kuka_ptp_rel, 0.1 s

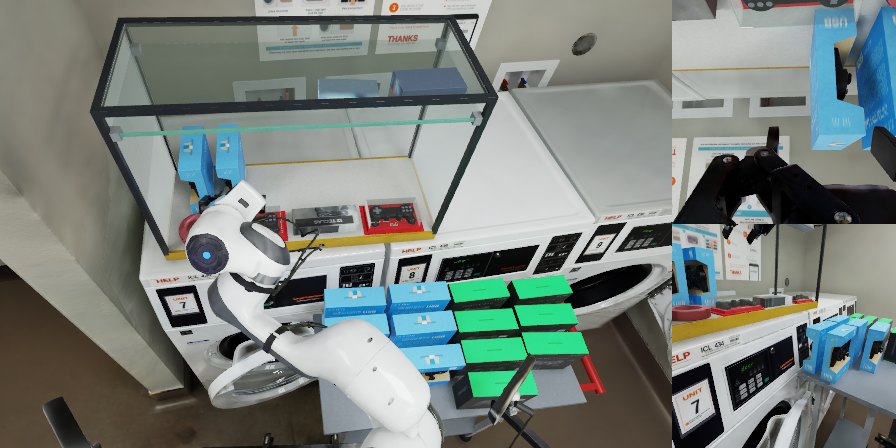R joints 95 -41 -57 -112 -78 124 56, 642 134 249, 82 -1 -57, 0 100 -1, 71. Camera 4 -12 1028, 58 -8 -81, -5 -100 7

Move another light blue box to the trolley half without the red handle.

PTP_REL {A1 2.51, A2 0.86, A3 -2.49, A4 1.91, A5 0.42, A6 0.87, A7 -0.85}
GRIP(70.9)
